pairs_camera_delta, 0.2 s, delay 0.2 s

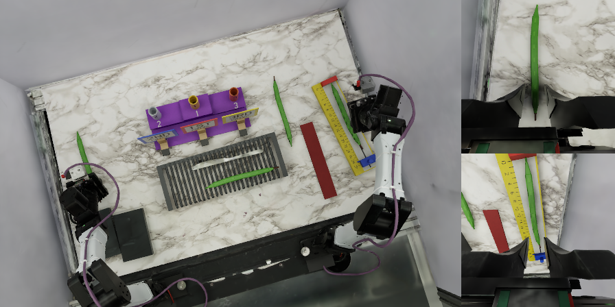R 414 -108 1257, -7 -29 95, 96 -29 -2, 36. L -470 97 1322, -29 -63 72, 92 -38 4, 43. Camera 1342, 0 -11 -99

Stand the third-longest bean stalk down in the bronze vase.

R: position x=-34 y=-63 z=+17 rotation rx=-6.3 ry=-0.7 rz=-7.5 grip=+1 | L: position x=+0 y=+0 z=+0 grip=+1
